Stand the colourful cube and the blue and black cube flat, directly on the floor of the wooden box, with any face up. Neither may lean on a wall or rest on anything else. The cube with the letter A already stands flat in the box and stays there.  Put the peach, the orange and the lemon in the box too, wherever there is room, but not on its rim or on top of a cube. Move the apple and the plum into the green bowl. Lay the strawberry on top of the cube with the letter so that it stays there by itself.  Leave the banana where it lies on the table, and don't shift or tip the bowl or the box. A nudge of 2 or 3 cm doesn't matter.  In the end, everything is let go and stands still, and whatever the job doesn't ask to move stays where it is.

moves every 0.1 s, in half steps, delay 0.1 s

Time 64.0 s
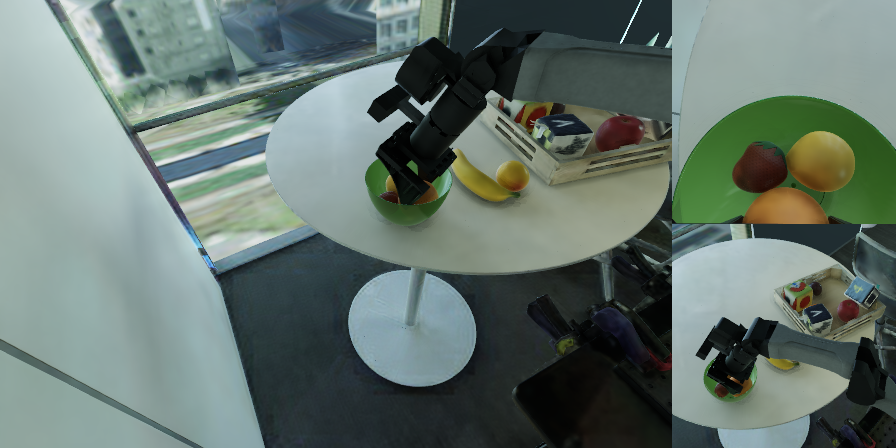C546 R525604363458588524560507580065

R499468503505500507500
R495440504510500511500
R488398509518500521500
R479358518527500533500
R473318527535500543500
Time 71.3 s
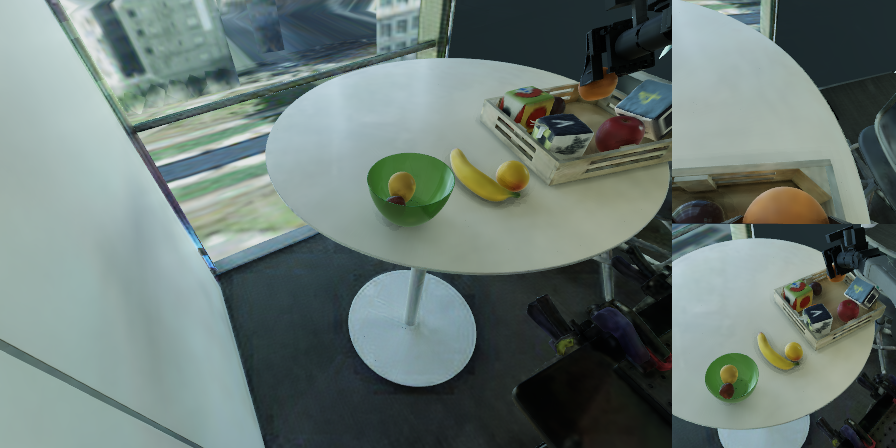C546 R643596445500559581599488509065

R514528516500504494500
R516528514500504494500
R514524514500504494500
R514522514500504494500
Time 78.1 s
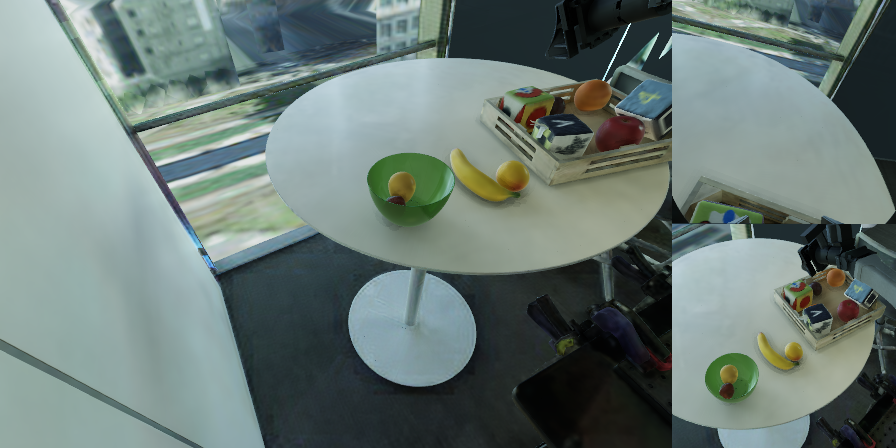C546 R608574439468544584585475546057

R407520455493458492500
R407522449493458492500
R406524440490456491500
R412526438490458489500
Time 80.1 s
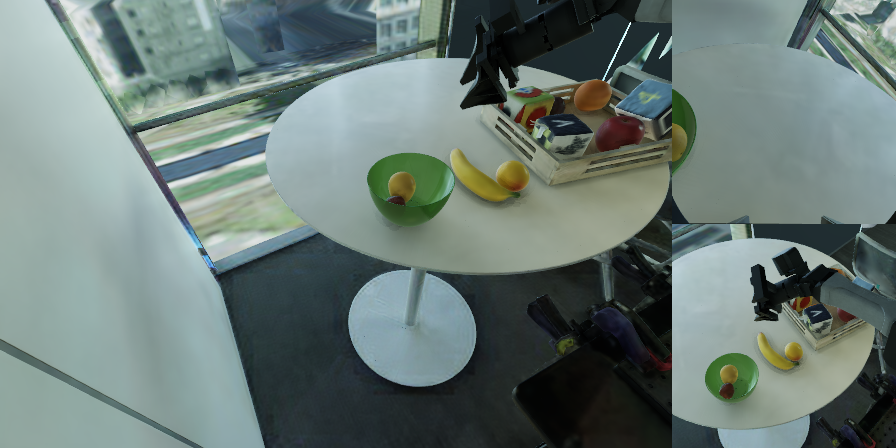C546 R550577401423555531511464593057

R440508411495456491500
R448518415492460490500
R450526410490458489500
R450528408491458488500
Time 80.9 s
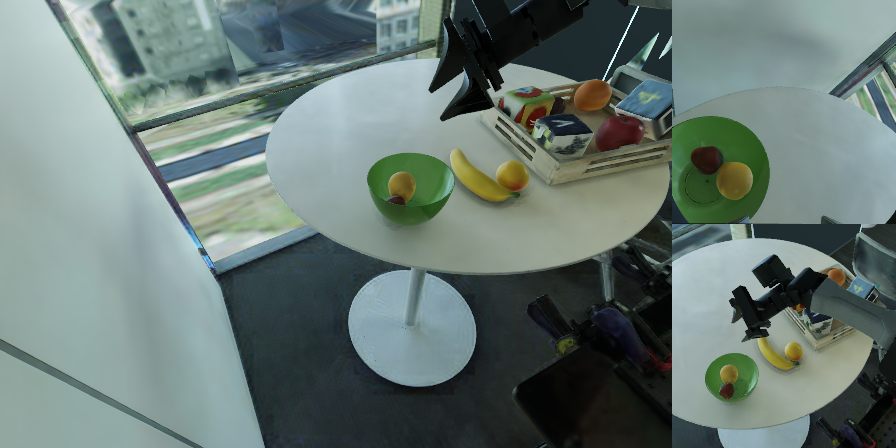C546 R533570380418557507479458588057

R460558438487476488500
R463562452485482488500
R469570462483488489500
R469574467483492489500
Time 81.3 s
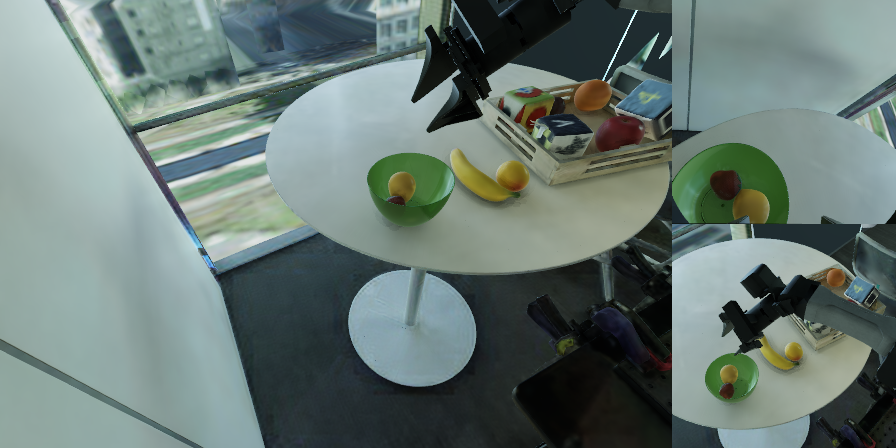C546 R526570373419558501470457585057

R469574467483492489500
R469574467483492489500
R471574474483494489500
R476574481483498489500
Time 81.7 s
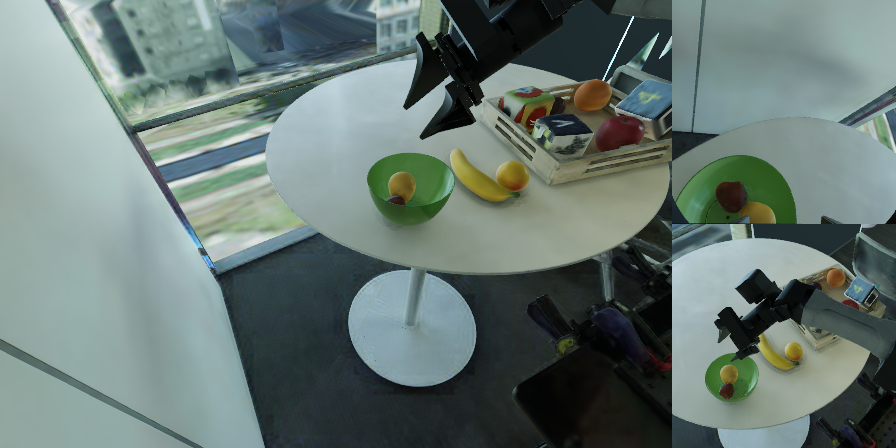C546 R523571368419558497467458584057

R477572485485498488500
R477566485486498490500
R476564485488498490500
R481562490488500490500
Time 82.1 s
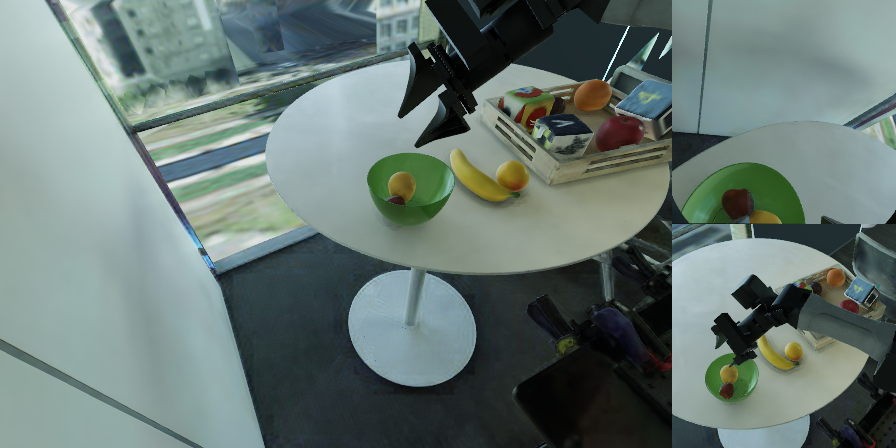C546 R521573366420559495466460585057

R485558495488500491500
R490558497488502491500
R491556499488502491500
R491558499490500491500
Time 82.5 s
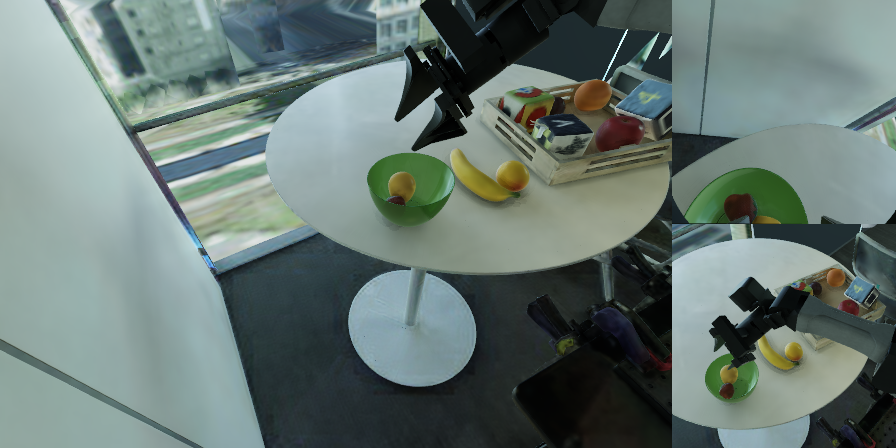C546 R520573366420559495465460585057

R492556501490500491500
R492552501490500491500
R495536498494500494500
R500514494
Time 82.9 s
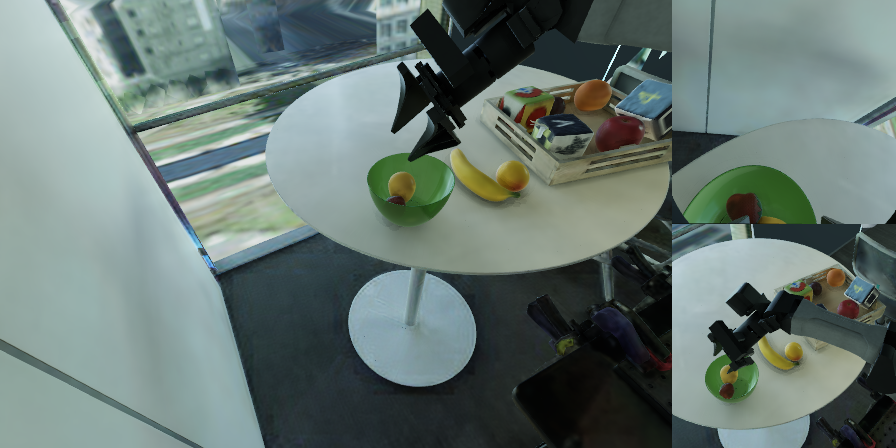C546 R518581366422562493464465587057

R502496493
R504494494
R505494496
R506494498
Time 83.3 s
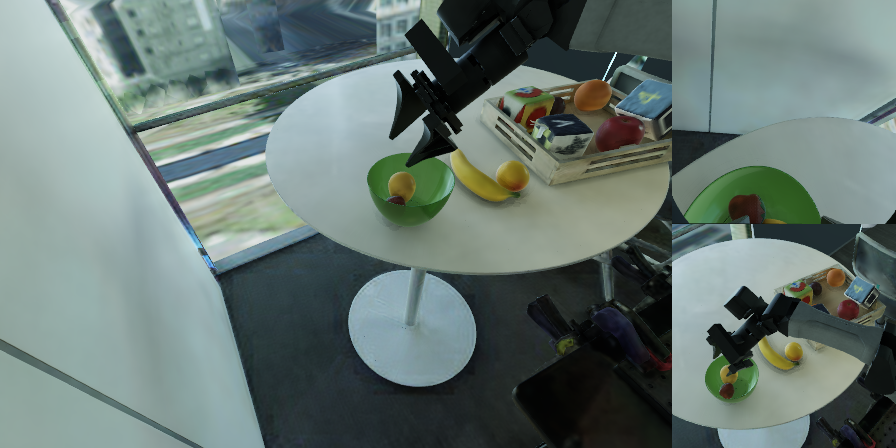C546 R518581366422562493464465587057

R506494498
R505494496
R505494496
R506494498
R506494498
R503494497
R504492499
R504492499
R502490499
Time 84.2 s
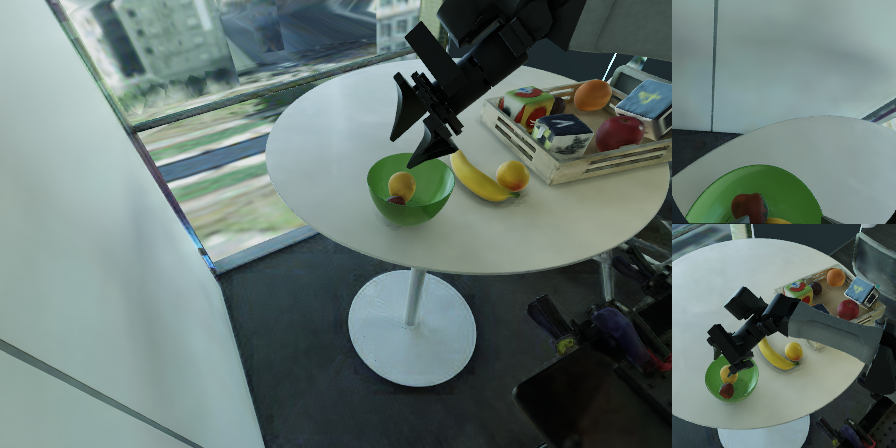C546 R519582365422563492464466587057

R500490500
R499492503
R499496503
hold
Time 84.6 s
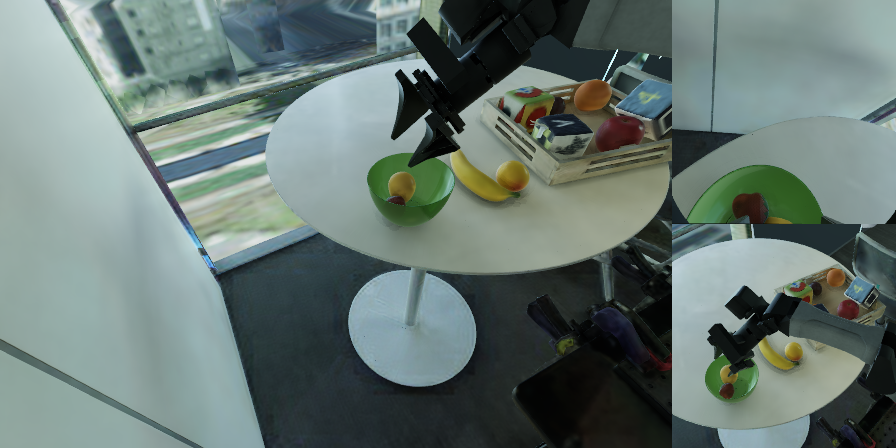C546 R519581365422562492464466587057

hold
R495526493499490498500
R493554481498478494500
R492568477497474492500
R490596478491478488500
R487620481486484486500
R486624484484490485500
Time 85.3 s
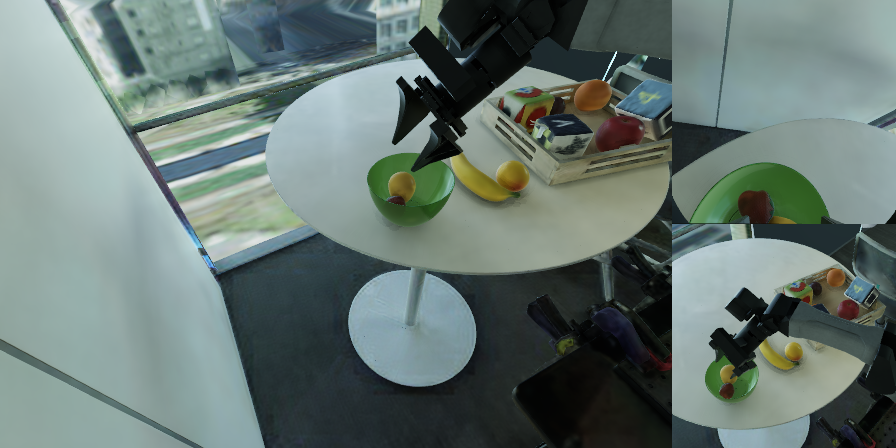C546 R519585364425565488457466584057

R488622483483492483500
R488612483484492485500
R491604486484494485500
R490590489487494488500
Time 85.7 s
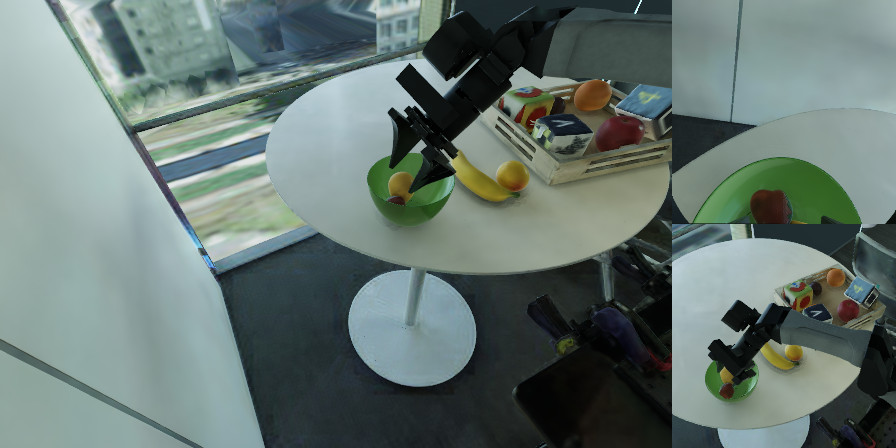C546 R519596363429569483454474585057

R487576494490494491500
R485564495494494494500
R484562497494494496500
R485566495494494494500
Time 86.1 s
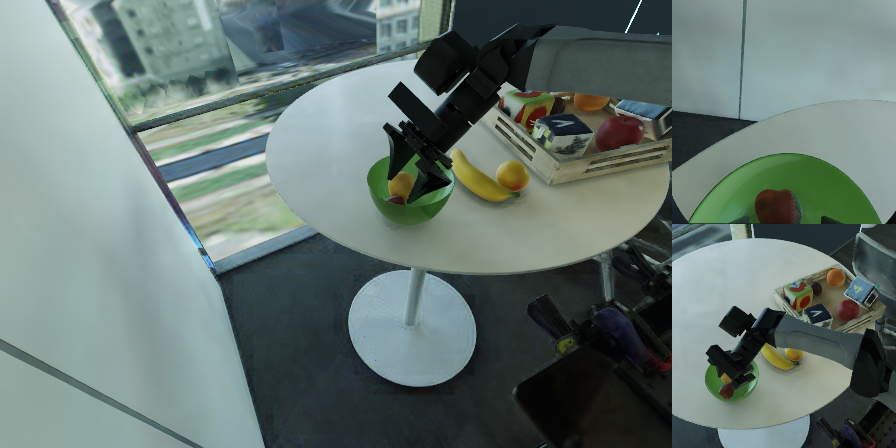C546 R518600363431570481453477585057

R485568495494494494500
R485570495494494494500
R489566493494494494500
R489558493494494494500
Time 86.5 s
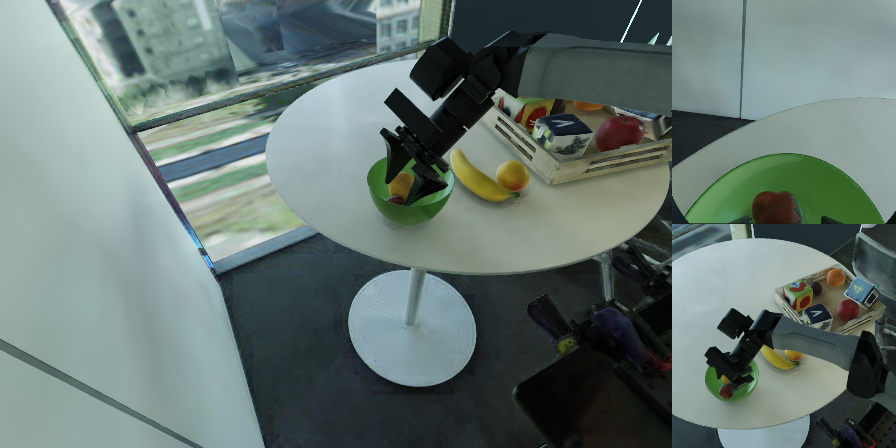C546 R517603363431570481453478585057

R491554493494496496500
R491550493494496496500
R492552490494496496500
R492552490494496496500
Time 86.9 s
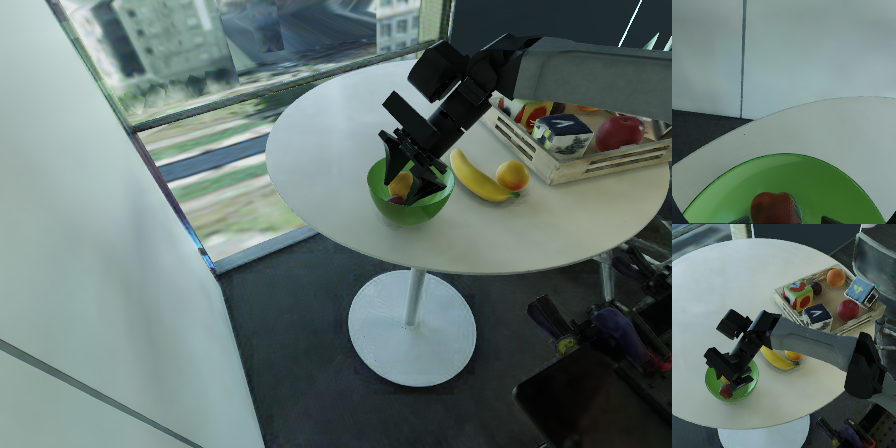C546 R517603364432570480453478585057

R493548492494496496500
R494540494495496498500
R495520498
R496496501
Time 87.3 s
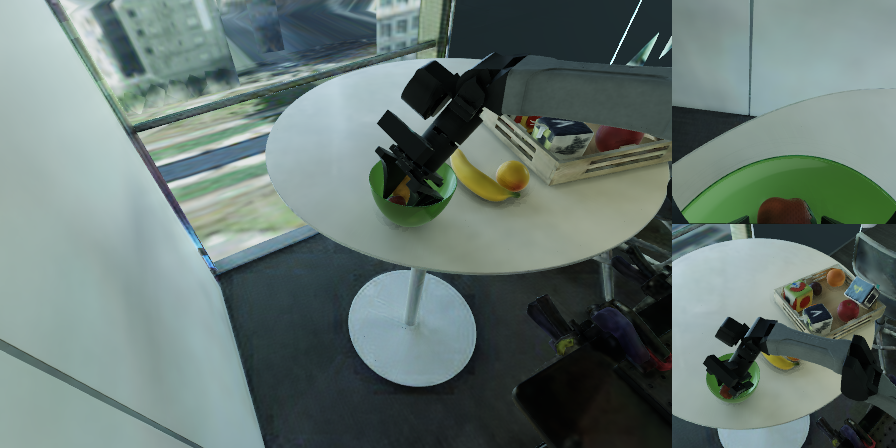C546 R517611362435572477451483585057

R495482504
R495482504
R496482506
R498484505
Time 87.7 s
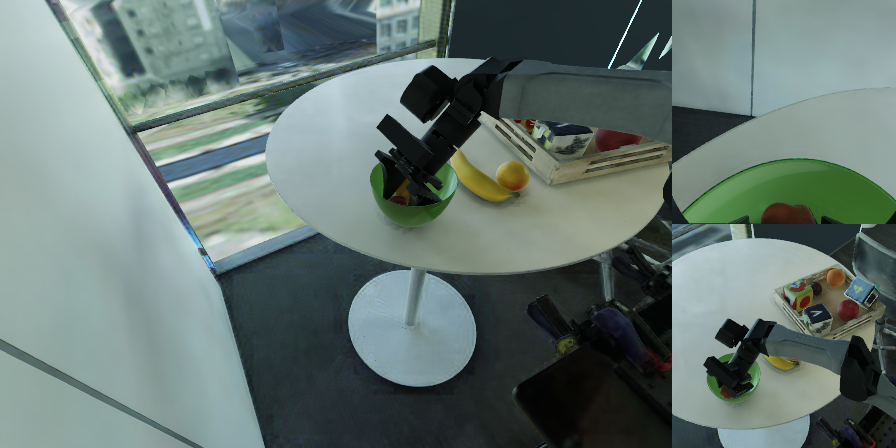C546 R516611362434571476450482585057

R499488504
R501494502
R501496504
R501496504
R501496502
R501496502
R501496502
R501496502
R500496500
R500496500
R501496502
R500496500
R500496500502500499495
R500496500502500499495
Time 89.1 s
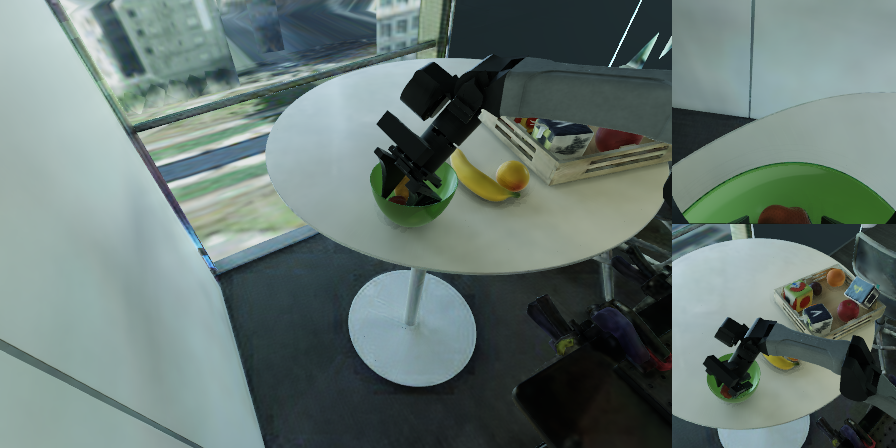C546 R516610362433571476450482585055

R501496502502500499495
R501496502502500499495
R501496502502500499495
R501496502502500499495
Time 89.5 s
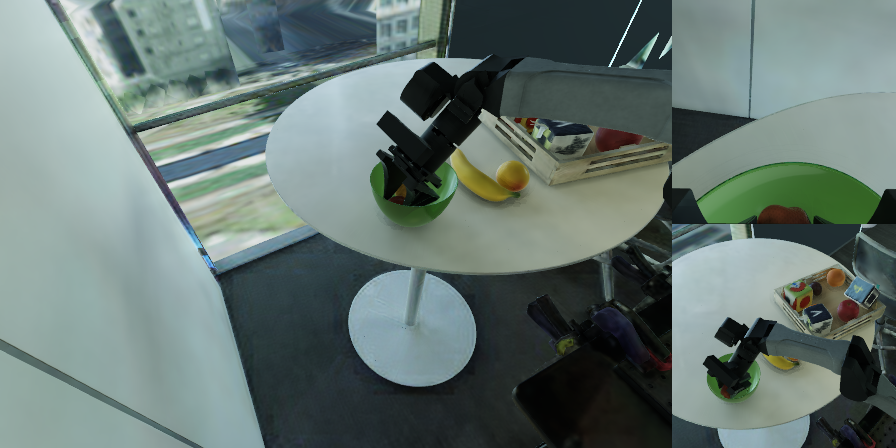C546 R516610362433571476450481585043

R503498501502502499495
R503500501500502500495
R503500501499502498495
R503500501500502500495
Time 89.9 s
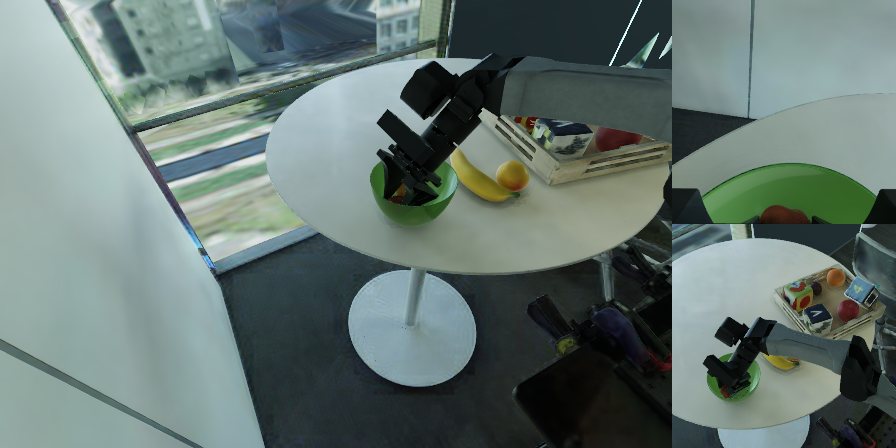C546 R516610362433571477450481585040

R502500499500502500495
R503500501500500500507
hold
hold
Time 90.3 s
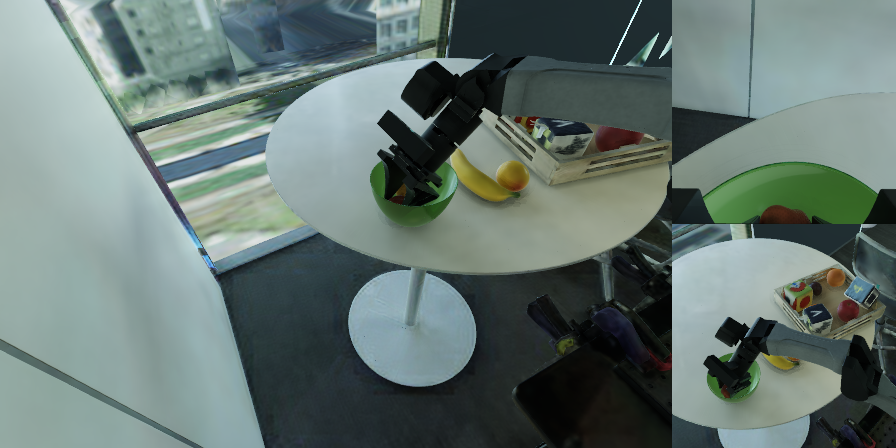C546 R516610362433571477450481585040

hold
R496472501504500505500
R493446505508500510500
R494408506514500516500
R496376508519500523500
R503354509521500529500
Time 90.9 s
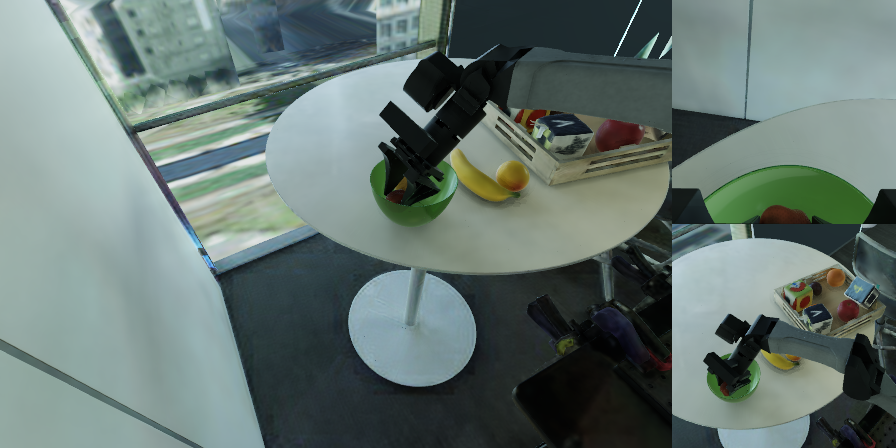C546 R516601362431569479451476584040

R507346512522500530500
R524358525518506527500
R540376539515514524500
R556422550505522515500
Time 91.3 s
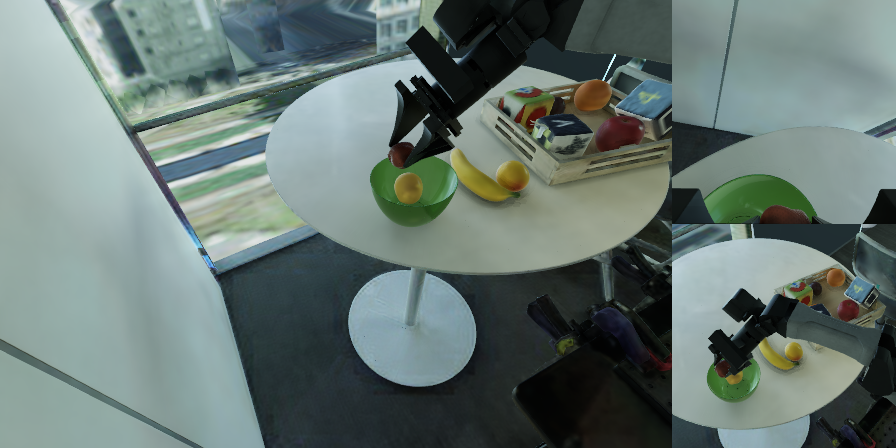C546 R519576365421561490458459581040

R563460556497528510500
R564484560493532505500
R568502558489534500500
R570502558489534500500
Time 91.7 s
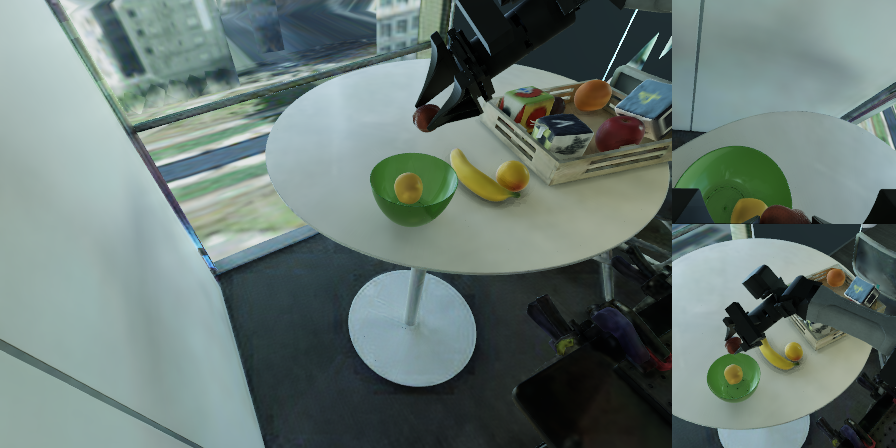C546 R530570374419558502472458586040

R568496554491534499500
R573490550492536501500
R575488549494536500500
R571490544492534501500
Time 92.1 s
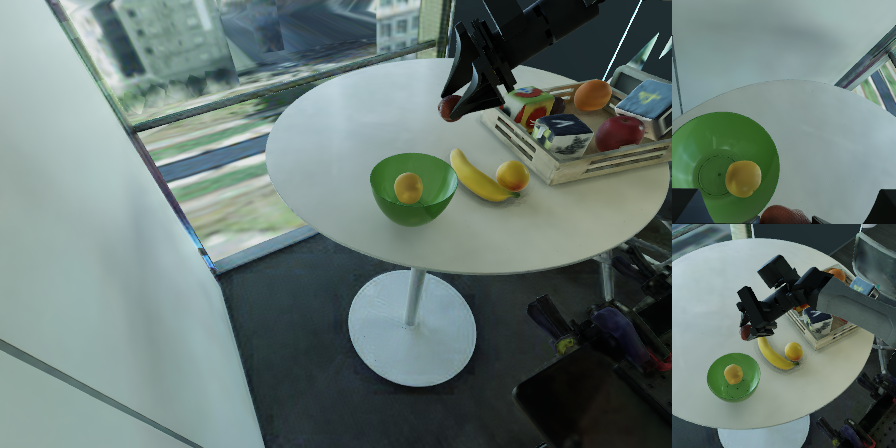C546 R542570381421560513487463592040

R574492546492534501500
R578496544492536501500
R576500539492534501500
R579498537492536501500
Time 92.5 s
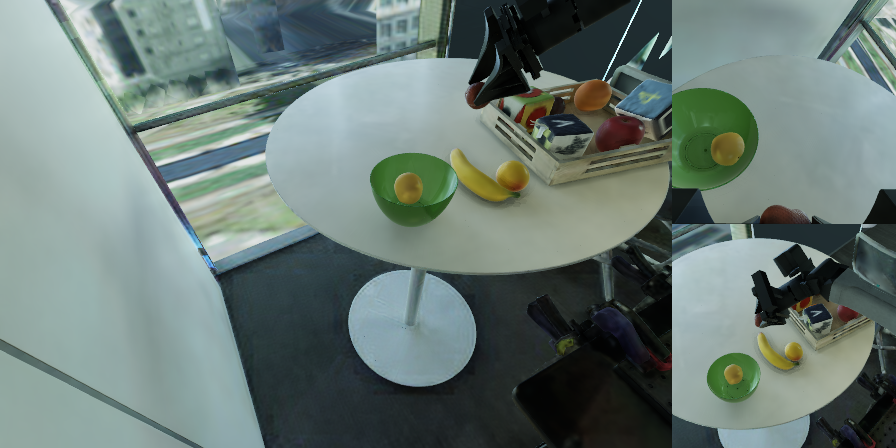C546 R555569388425561524503467594040

R579494537492536501500
R574494535492534503500
R580496533492536503500
R585498529490536502500
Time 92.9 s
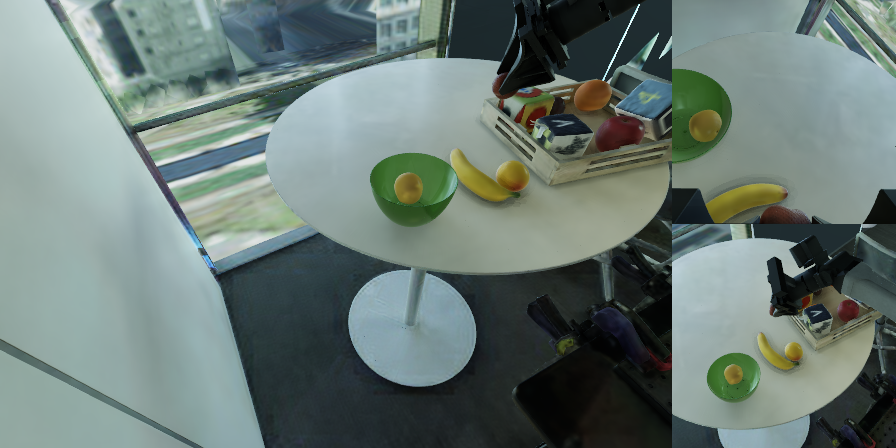C546 R567568393430562535519469593040

R577500525490534502500
R581498524490536502500
R583500519490536502500
R579502512490534502500
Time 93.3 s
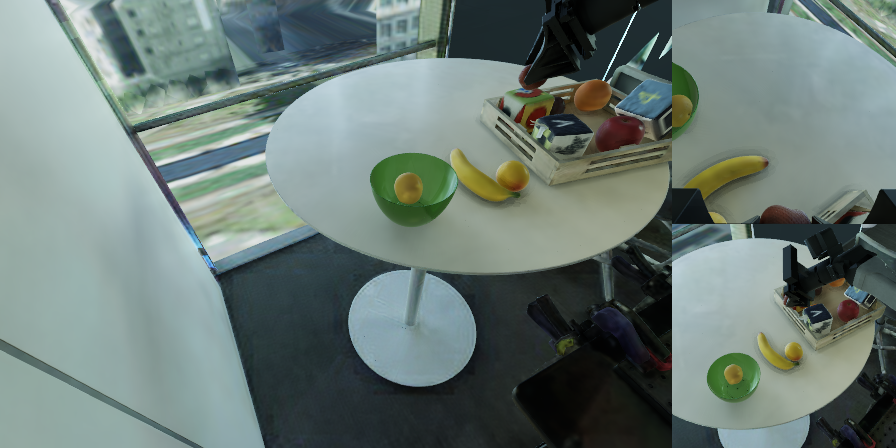C546 R580567398437564544535473590040

R582500515491534503500
R585498516492536503500
R576498517493534505500
R578514516495534504500
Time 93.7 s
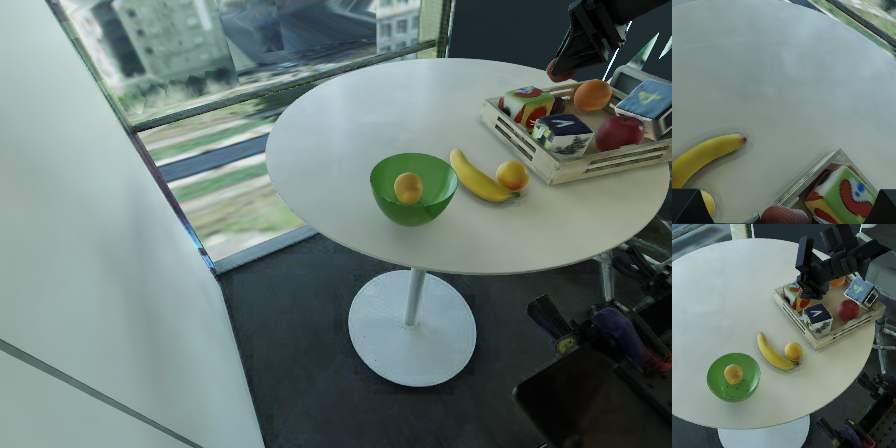C546 R593566401445565553550475583040

R576528517498532505500
R560532512499526504500
R536550510499516504500
R513558506501506504500
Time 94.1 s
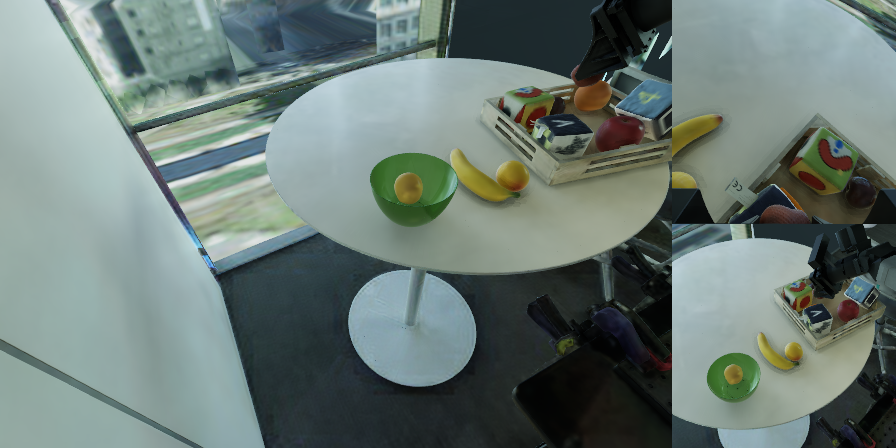C546 R603572401452566558561478576040

R501560504
R497554503499500503500
R498540505496500501500
R496530508496500501500
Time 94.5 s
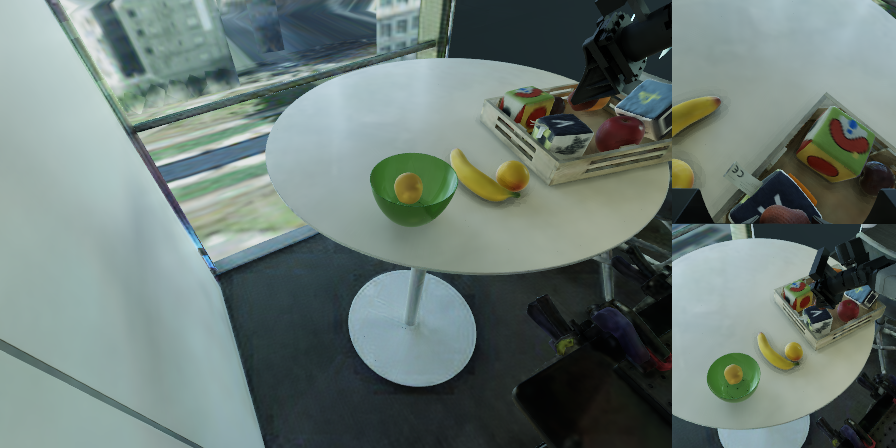C546 R604581400453568556561480576040

R498534505494502502500
R498542505492502501500
R498548505490500502500
R498554505489500500500
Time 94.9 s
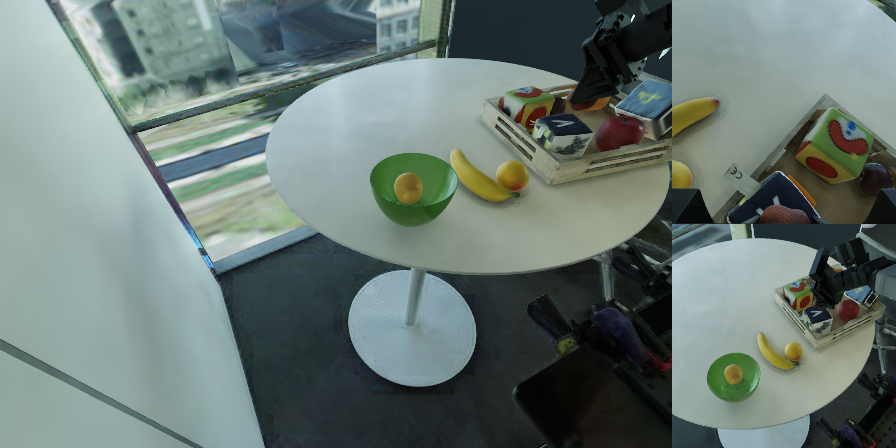C546 R604581400453568556561480576040

R497560503487500500500
R498566505485500499500
R498572505485500499500
R498568505485500499500
R497556503487500500500
R499548503489500500500
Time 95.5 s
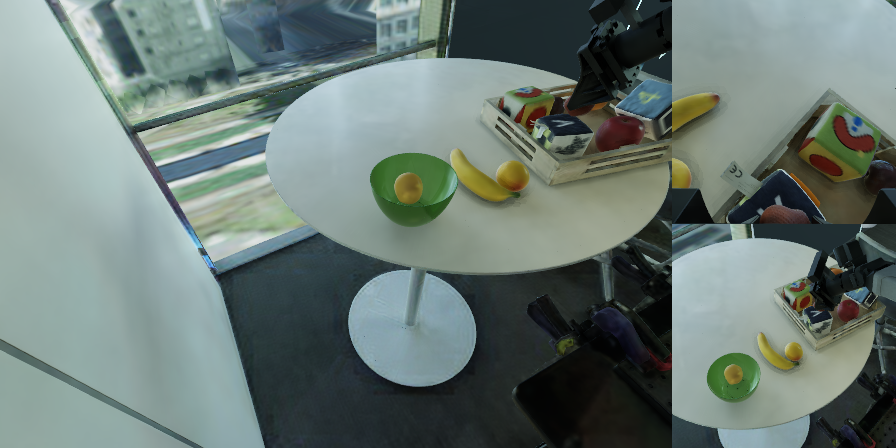C546 R604584401453569555561481577040

R499546503490500502500
R499546503490500502500
R497546503490500502500
R498542501492500501500
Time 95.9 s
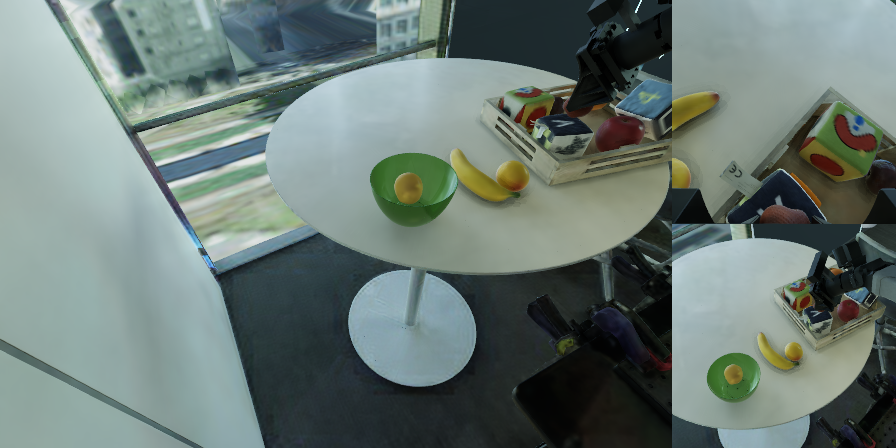C546 R604586401453570554561482577040

R498530501494500500500
R499512498
hold
hold
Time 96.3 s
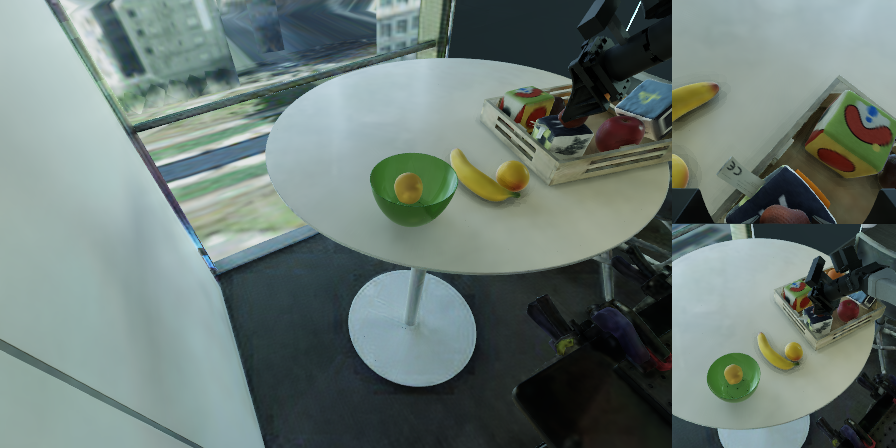C546 R604590401454572552561484577040

hold
hold
hold
R499500498501500502519
R499498498501500502519
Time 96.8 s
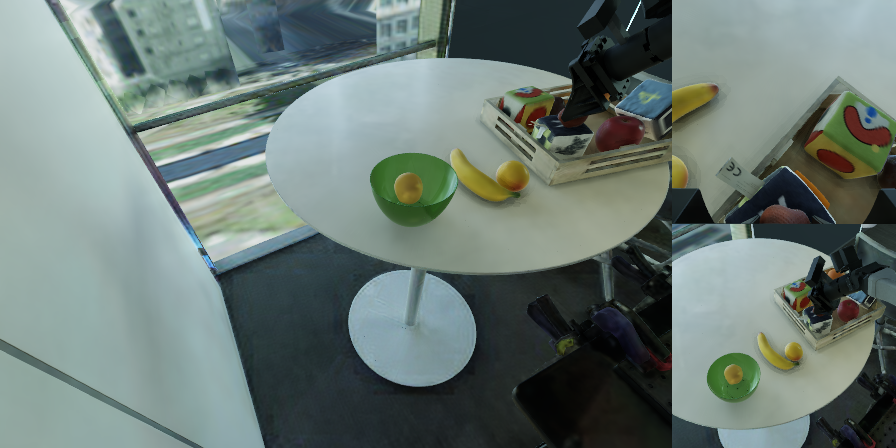C546 R604590401453572552561484577047

R499498498500500500512
R500494500
R500492500
R501492502
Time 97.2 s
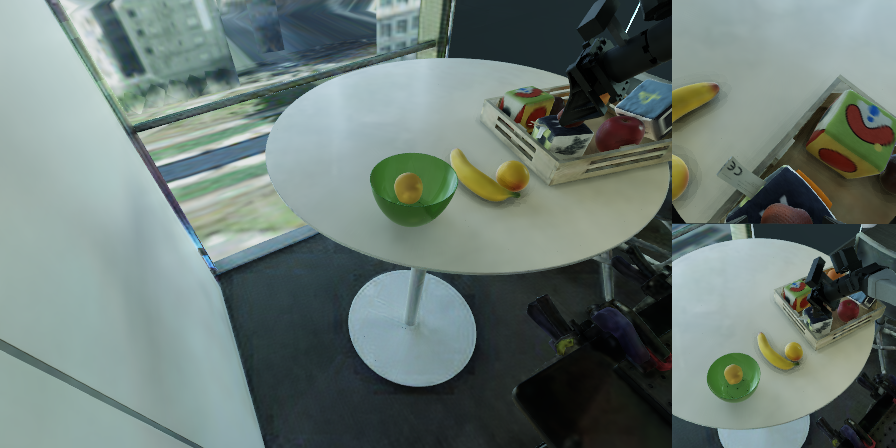C546 R604590401453572552562485577059

R501494502
R500494500
R498494501
R500494500
R501494502
R501494502
R500494500
R500494500
R500494500
R501494502
R500494500
R500494500
hold
R502474493503500501500
R502450489507500502500
R501418485508502504500
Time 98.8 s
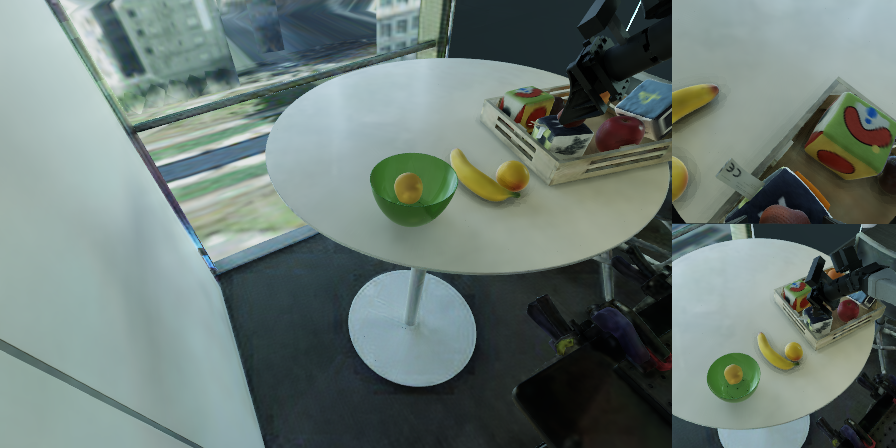C546 R604589401453571552562484577059

R500390483508502505500
R509386514507514514500
R521404539502526523500
R537454555493536528505
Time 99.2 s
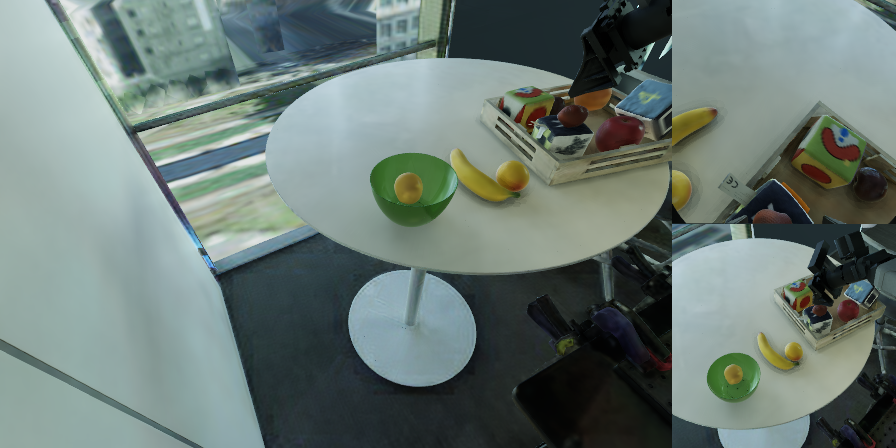C546 R604570404452563561566480573059

R544510563484538531505
R530560542477528523500
R527582545473528527500
R531566555480528528500
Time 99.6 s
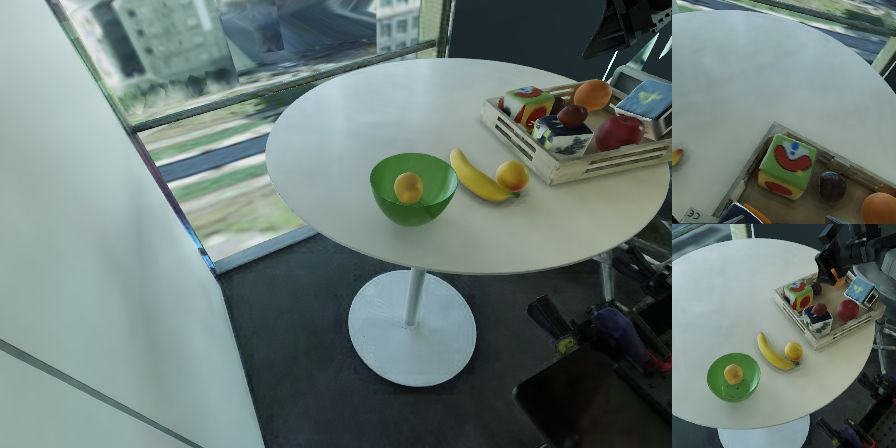C546 R612568412456561567580492560063

R522540549490522525500
R534534558496522523500
R537536561495522521500
R535538566497520520500
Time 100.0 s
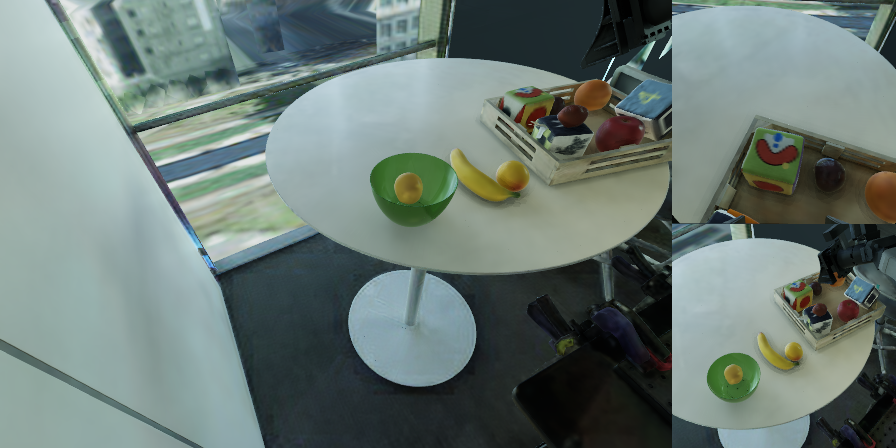C546 R617573419459560569587503549063

R531546563497514516500
R527548552496508512500
R519542546498502507500
R514536539
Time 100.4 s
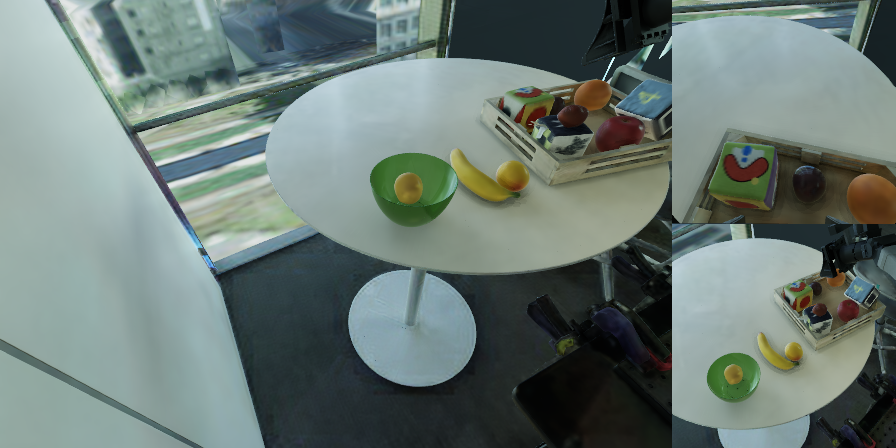C546 R623576428462558572590507543063

R510536528
R509540520495500504500
R511546513492500503500
R510548511491498503500
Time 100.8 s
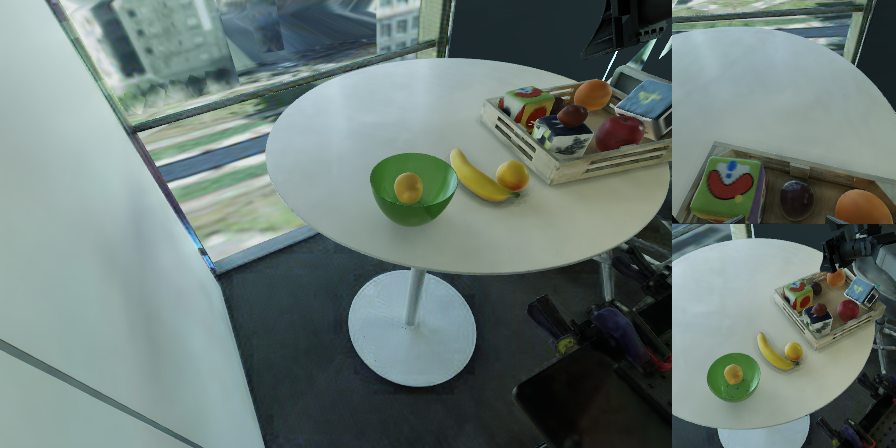C546 R625576431462556574590506542063

R510548516492498503500
R511550513491498503500
R508550505491498503500
R503548501488498502500
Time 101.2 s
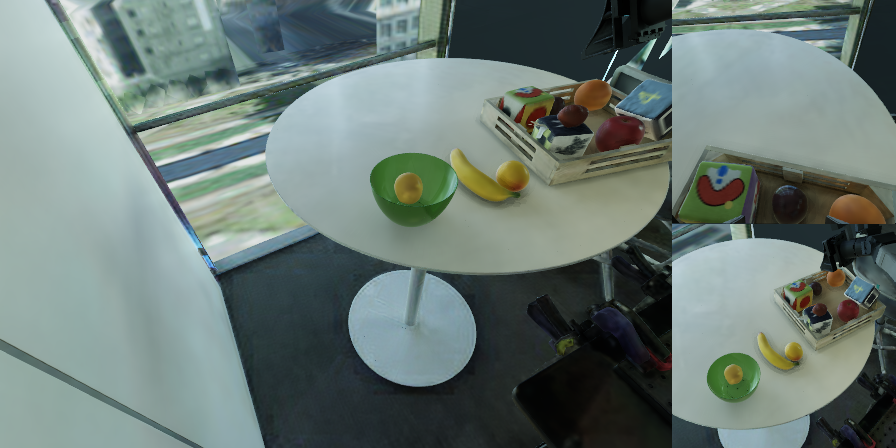C546 R627576434462555575591506542063

R502546499488498502500
R499546498488498502500
R499548496488498502500
R499550496488498502500
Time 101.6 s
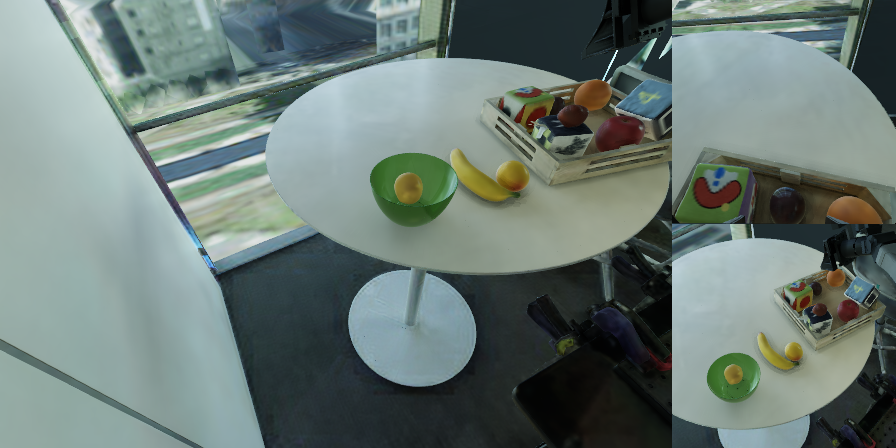C546 R627576434462554575591506542063

R499546496490498502500
R501538496490498502500
R501522496494498500500
R501512496
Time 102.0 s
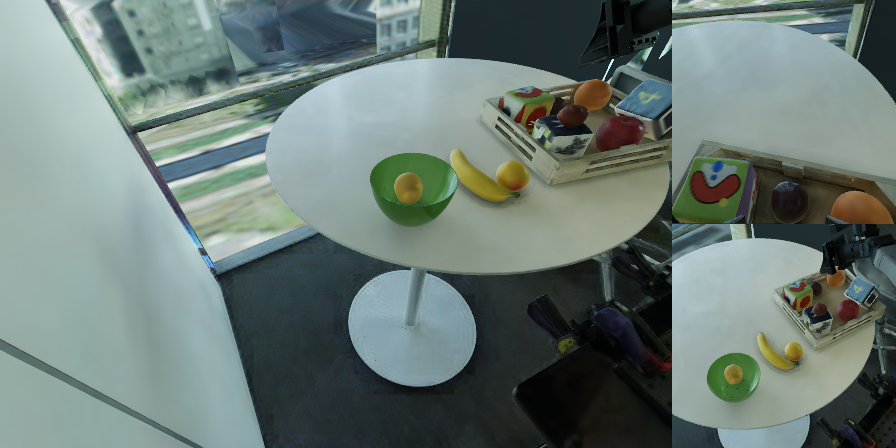C546 R627582434461558572590509542063

hold
R500494500
R500494500
R500494500
R500494500
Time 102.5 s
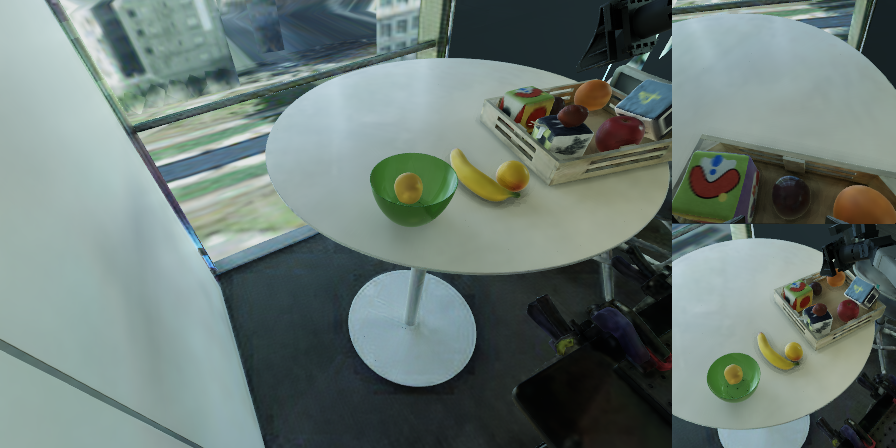C546 R627583434460559571590510542063

R501492502
R501488502
R501488502
R501488502
R501488502
R501488502
R501488502
R501486502
